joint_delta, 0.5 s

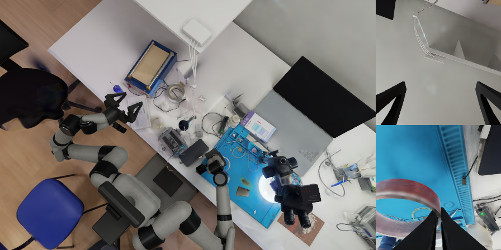R joints -10 62 -24 -140 -59 -29 -82, 391 -148 87, 31 -6 -95, 25 97 2, 5. L joints 37 65 126 -141 15 -49 -74, 280 262 479, 93 1 -37, -14 94 -32, 89. Camera 200 -108 1433, 16 14 -98, 67 -74 0

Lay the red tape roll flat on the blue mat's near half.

R573576440432395578552495 L500500500500500500500499
